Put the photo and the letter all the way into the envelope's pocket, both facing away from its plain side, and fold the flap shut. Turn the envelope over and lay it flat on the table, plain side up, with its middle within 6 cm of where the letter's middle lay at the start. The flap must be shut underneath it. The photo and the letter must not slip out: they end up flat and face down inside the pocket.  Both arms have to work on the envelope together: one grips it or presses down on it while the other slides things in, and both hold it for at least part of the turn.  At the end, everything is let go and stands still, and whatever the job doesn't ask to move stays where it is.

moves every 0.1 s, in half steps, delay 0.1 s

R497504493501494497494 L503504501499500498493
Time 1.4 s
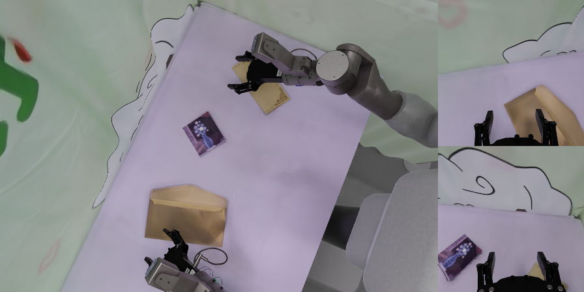C582 R506706327421558521527501596070e627698290 L459707219432560543554501584071e561693142

R493508485502490495494 L503508503497500495493
R487518473502480490500 L508514507495502489495
R482524462502472486500 L511518510496504486500e474498505
R476532452506462480493 L515524513494504483491e469498510
R469536442507454477493 L515530509488504479491
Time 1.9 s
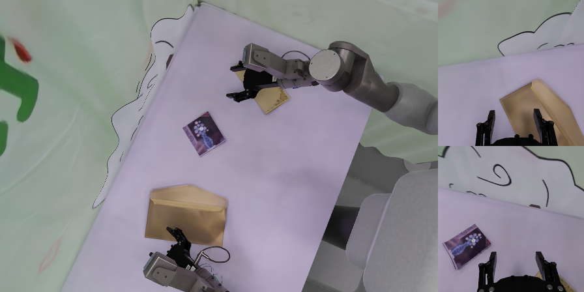C582 R502711318425566506507499600063e624695301 L462711220440568542555498583062e556693142

R468538440508452474489 L516534517488504475484
R469538442508452474493 L515536513486506474488
R467536443506452475484 L514536511486506475485e422460483
R466536445507452477487 L510532508485504478491e433466493
R469530457509460481491 L509526505488504484487
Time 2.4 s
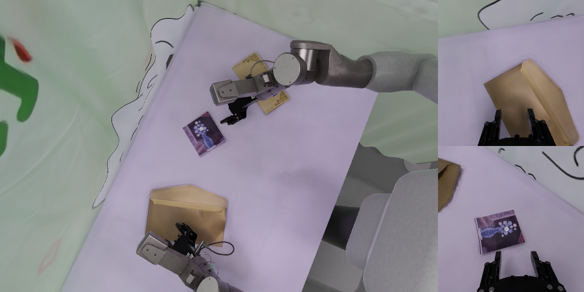C582 R496722301445581479463499593042e611685321 L468721224460584536558492581039e541687140

R473524466508468483500 L505520506491504486491
R480514476506478489500 L505516506495502489495
R484508483503484492500e459470517 L502510504497500493500e466472489
R491502491501492497500e479480512 L502504504e475476485
R496500502 L496502495
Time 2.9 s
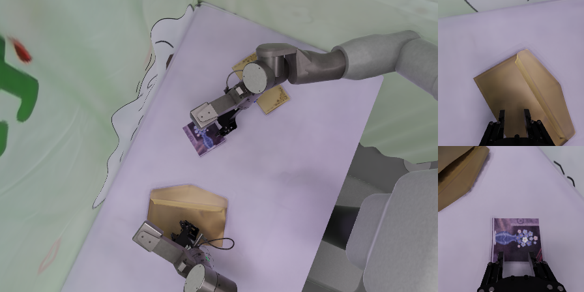C582 R492726294458586472446501584041e598677328 L470724226468589533558490581031e534683141

hold
hold
hold
L499510498
L497520499
L502528499e488480484
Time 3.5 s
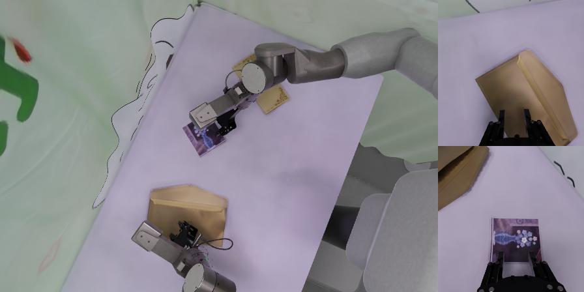C582 R492726295458586473446500584041e598676328 L469725226467589533558491581031e533681139

L505528502e481472478
L497522495
L497518499
L500516500
L502516499e480472485
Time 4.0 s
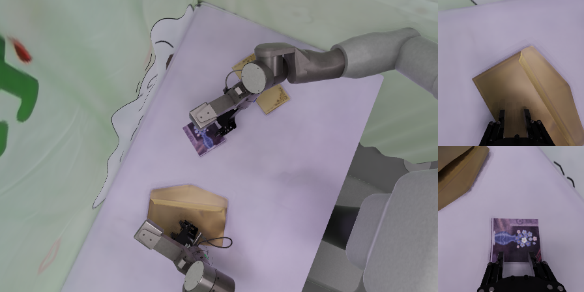C582 R492726295458586473446500584041e598676328 L469730226468589533558491581031e531678137

L504514500e476466482
L497510495
L499510498
L501510497
L502508495e494490496
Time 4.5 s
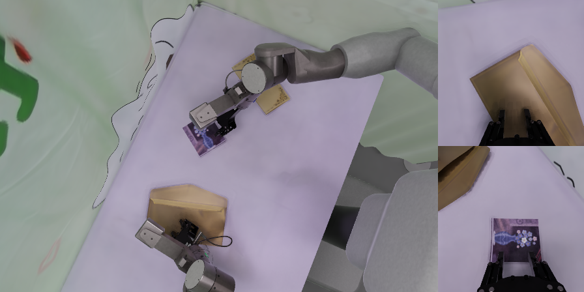C582 R492726295458586473446500584041e598676328 L469732227468588534558490581031e528675135

L502508495e492490497
L502508495
L502508495
L502508495
L502508495
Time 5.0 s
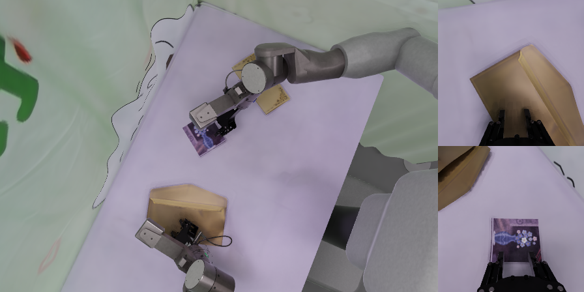C582 R492726295458586473446500584041e598676328 L469732227468588534558490581031e527673134

L502508495
L502508495
L502508495
L502508495
L502508495
L502508495
L506506495
L508506494
L530506488
L549506486e510484473
L567506487e514482467
L570506485
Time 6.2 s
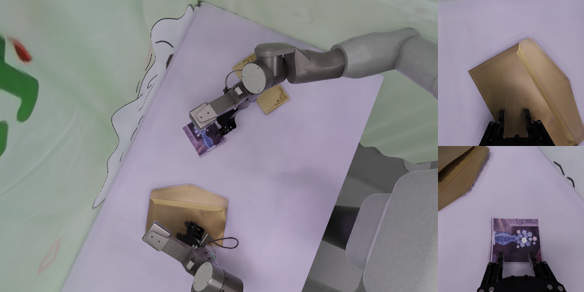C582 R492726295458586473446500584041e598676328 L476732224467588533558491581031e529672131

L565504488
L557502489
L535482495497504499505
L519464498498504501505
L506460499498518514500
